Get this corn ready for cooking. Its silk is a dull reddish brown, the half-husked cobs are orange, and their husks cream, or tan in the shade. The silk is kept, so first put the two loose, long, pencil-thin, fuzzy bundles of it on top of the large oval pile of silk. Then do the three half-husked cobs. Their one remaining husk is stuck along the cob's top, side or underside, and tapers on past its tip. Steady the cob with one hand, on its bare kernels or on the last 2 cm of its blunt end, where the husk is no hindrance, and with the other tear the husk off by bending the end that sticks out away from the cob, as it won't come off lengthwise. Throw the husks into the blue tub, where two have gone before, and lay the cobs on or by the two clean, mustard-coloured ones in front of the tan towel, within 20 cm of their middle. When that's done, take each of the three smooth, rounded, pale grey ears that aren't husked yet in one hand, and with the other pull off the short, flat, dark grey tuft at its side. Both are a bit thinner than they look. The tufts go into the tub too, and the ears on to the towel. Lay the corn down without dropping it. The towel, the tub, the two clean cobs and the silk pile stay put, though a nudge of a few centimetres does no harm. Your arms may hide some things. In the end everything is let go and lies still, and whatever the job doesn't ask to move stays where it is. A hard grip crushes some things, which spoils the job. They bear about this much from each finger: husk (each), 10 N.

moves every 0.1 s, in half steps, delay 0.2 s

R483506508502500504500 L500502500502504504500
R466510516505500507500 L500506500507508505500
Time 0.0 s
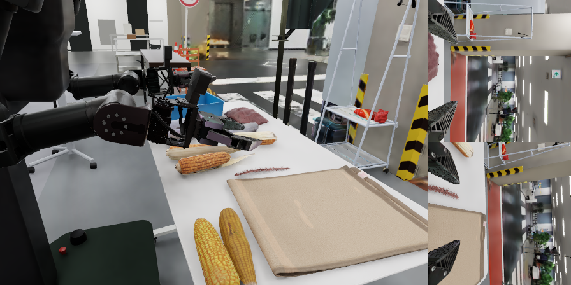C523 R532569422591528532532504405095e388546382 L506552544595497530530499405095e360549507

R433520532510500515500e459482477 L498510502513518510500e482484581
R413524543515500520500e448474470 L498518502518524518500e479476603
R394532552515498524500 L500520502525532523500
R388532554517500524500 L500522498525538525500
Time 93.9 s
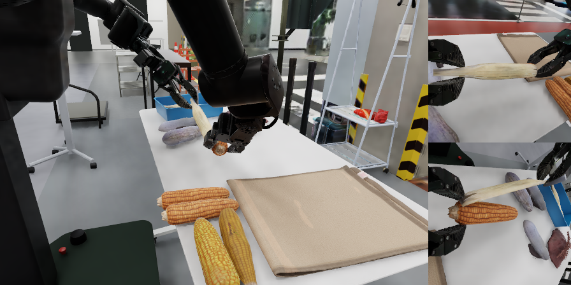C523 R505585436478568570597525506043e477473359 L487567484567568469428569496018e402499569

L497494521
L497494523
L500496514
L501498510
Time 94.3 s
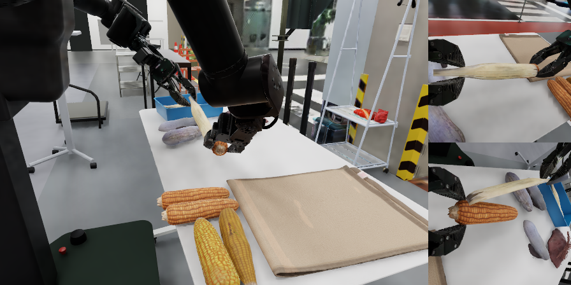C523 R505585436478568570597525506043e477473359 L485566487567568470428569496018e400497571

L503498508
L503500508
L503500508
L503500508
L503500506
L503500506
L500500504
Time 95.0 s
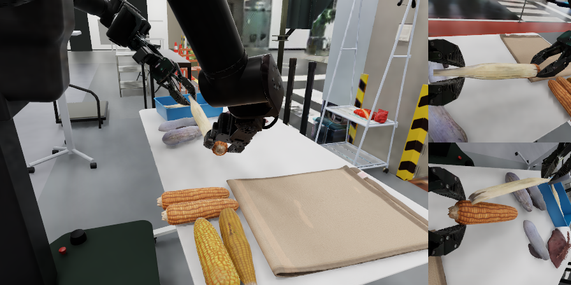C523 R504585436478568570597525506043e477473359 L485566488567568471428569496018e399497571

hold
hold
hold
R495500493500506500490 L494494515
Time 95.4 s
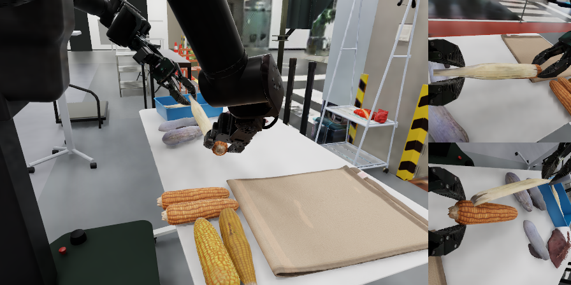C523 R504585436478568570597525506043e477473359 L485566488567568471428569496018e398496572

R490500485498514498490 L486490532
R478504466496528497490 L474490566496492502500
R469502458497536494490 L466492587492486503500
R459500447497544494490 L465502607482472504500
R455498443497550492490 L461514610473462507500
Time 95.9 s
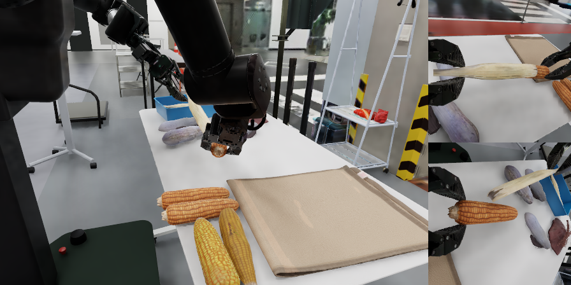C523 R503585432490570571597522492043e471471351 L482564497568568472428569492018e387492575

R453498443497552494490 L462522616471458508500
R451496448497552494490 L464522613471456508500
R456494453499550492490 L462526614471456510500
R469494480501530496490e463494480 L476516567485474506500
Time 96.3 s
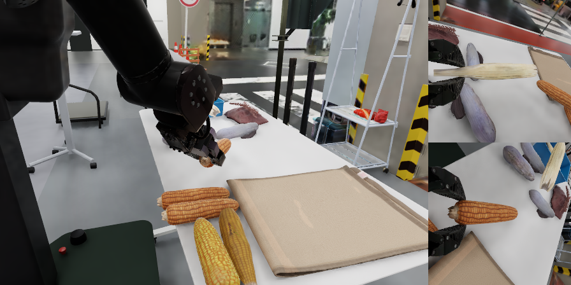C523 R496586419521572566589514457043e455470334 L475566519572566477431561460018e366483576

R469500464498532496490 L475518572485474506500
R465500446495544493490 L468520585473466507500
R442510437496550497490 L458528620471456510500
R442510439496550497490 L460526614471456510500
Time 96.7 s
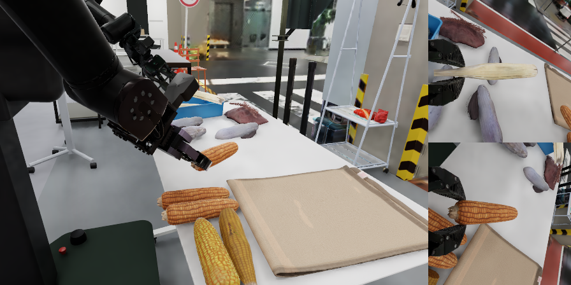C523 R492584411544570556574508433043e445470328 L469569535574565482441549436018e356478574

R444508440496552497490 L459526612471456510500e479472491
R445514444498550496490 L459524612471458508500e487474494
R447518448498548496490 L458526614473458509500
R461540464498532498490 L456528612471458510500
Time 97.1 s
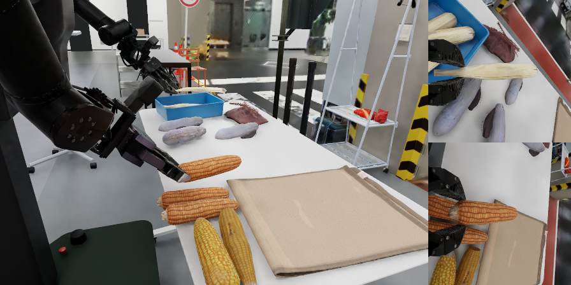C523 R485585398565568533544501410043e441474326 L462573557574566490463528412018e348473571

R474556485500516500490 L459524610471458508500
R488548487498508500490 L466538597477464507500
R495530495 L475550576483472506500
R502512500 L486558536488486503500
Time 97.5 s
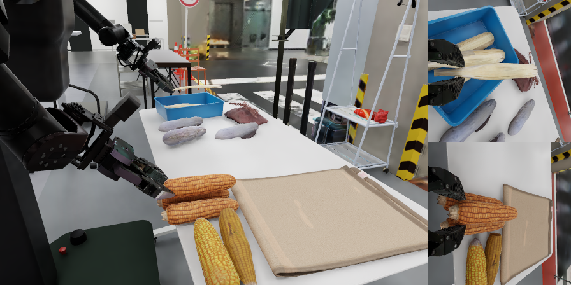C523 R478592392572567519526499403043e430486323 L454578579572569498490507401018e347472570

R502504500 L494554513
R500502500500500500514 L494542497
R498502500500500500512 L494530497
R498502498500500500509 L498514498500500502525
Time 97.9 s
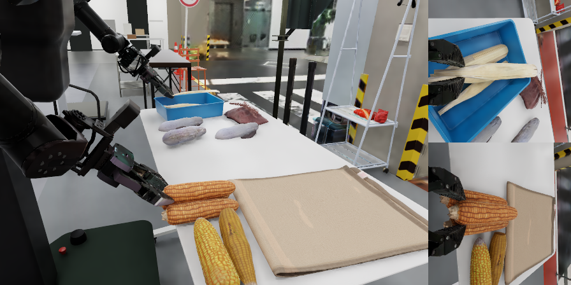C523 R478595391572567518525499403044e428490323 L452587586571570500500500400018e351476572

L498508498500500502525
L498504498500500500519
L500502496500500500507
L498504496
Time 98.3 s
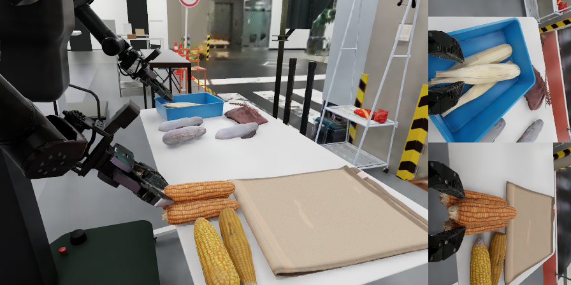C523 R478595391572567518525499403053e427490323 L452590587571571500500500400038e352477573

L498504496
hold
hold
hold
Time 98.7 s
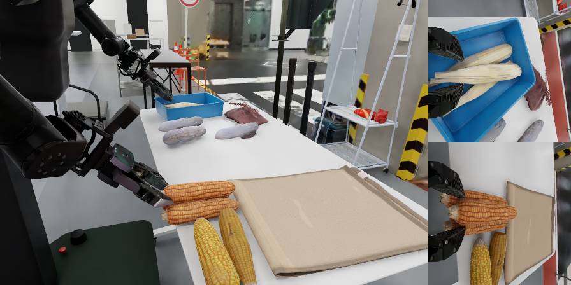C523 R478595391572567518525499403053e428489323 L452590586571571500500500400041e352477573

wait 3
R494482499 L500482500
R488466498 L500464500
R474448517500496500500 L505434489507508493500
R462438537500492502500 L509416477515518488500
R464462581500486504500 L511434458524528483500
R474492612500482502500 L512456448530534478500
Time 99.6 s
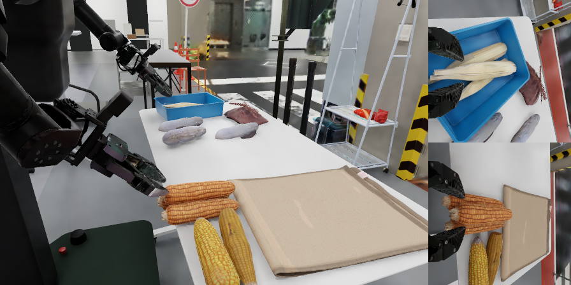C523 R475587393572567519526499403053e430486323 L451582584572570499495504400041e348474571

R488496628502484500500 L505480439528534480500
R494496628502484500500 L499490444530534482500
R496494629504484500500 L503492441530536480500
R494496630504484500500 L505492441528536480500
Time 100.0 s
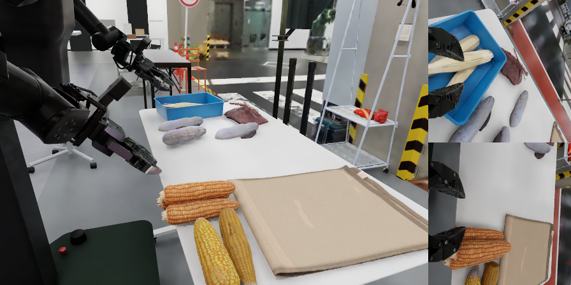C523 R468587413567569526539498408053e424496324 L454573574581559494473528408041e345471569

R492496630504484500523 L503492445530534482495
R490496630504484500523 L505490445530534480495
R490498628502482500517 L507488443530534480500
R489502626502482500507 L507490445530534480500
